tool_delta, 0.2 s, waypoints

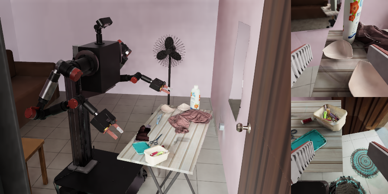R -156 738 1409, 74 62 -26, -34 1 -94, 70. L 197 731 2146, 87 37 -31, -34 2 -94, 70. Camera 888, 0 34 94, 100 0 0

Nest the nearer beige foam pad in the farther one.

L497503499499498504460
